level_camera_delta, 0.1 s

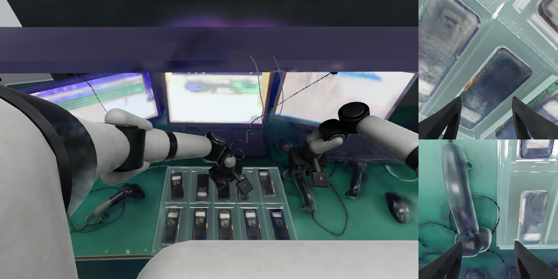R 303 571 402, 0 100 0, -100 0 1, 52. L 58 654 412, 0 100 0, -79 0 -61, 51. Base. Camera 695, 0 72 70, 100 0 0

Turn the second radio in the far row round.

R500500500500500500499 L497498498499534499501 B500500500
